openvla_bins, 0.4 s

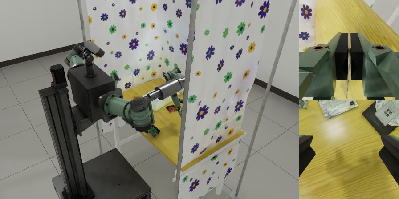R 226 101 1928, 33 74 58, 21 55 -81, 68. L -18 224 1869, 79 61 1, -47 60 65, 2. Camera 1293, 0 -83 -56

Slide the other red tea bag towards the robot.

127 126 132 129 123 123 237 177 82 162 129 95 129 0
